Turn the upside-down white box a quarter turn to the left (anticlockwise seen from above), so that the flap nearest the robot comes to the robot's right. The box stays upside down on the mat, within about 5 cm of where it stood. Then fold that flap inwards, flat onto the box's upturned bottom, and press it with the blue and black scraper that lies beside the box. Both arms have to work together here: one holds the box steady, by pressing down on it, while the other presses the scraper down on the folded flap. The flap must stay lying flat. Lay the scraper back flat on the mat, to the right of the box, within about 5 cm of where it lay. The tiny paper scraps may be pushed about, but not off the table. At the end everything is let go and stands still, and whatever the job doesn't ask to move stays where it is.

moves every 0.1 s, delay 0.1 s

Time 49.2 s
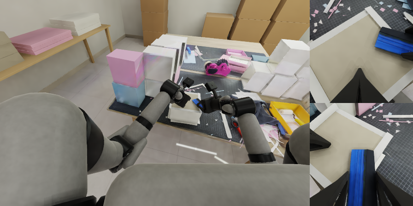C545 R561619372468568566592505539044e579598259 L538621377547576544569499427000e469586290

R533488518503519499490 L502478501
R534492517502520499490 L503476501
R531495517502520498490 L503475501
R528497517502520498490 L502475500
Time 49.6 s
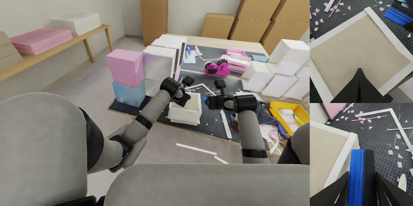C545 R574619376488569572599503514044e571600263 L537618376546577543569499428000e469586290

R521509514502520499490 L501474498
R515518512502520499490 L500473497
R504523510502515499490 L499476497
R499522506502511500490 L500479498
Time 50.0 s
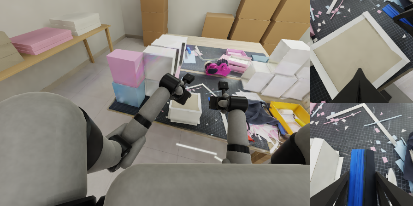C545 R582626380509569572599501487044e560601267 L536613374547577543569499428000e468586290

R499515506502508499490 L500482498
R499510506502506499490e489499503 L501483499e494494505
R500501506502503499490e495498503 L502486500e494493505
R499499507503501500490 L501487502
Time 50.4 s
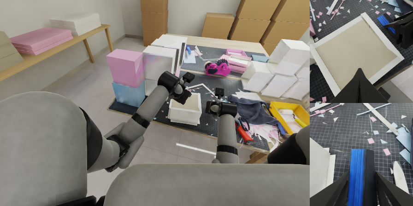C545 R583635380517570570597499477044e553602267 L536610372547577543569498428000e467586290

R499500507503501500490 L502487503
R499502506 L503487503
R501500505 L503486503
R503498506503502499490 L503486503
